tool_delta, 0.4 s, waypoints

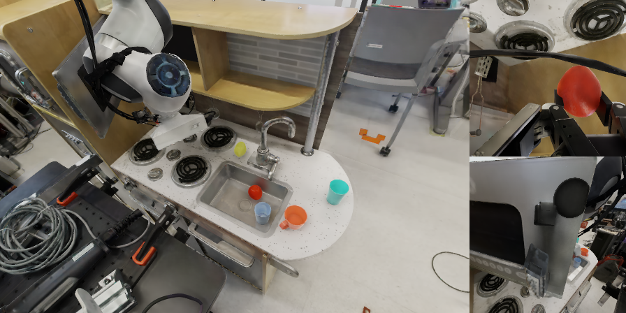R -267 417 540, -43 69 59, -83 -3 -56, 38. Camera 602, -7 76 65, 100 9 0

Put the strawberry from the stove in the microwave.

R379460460536464544462
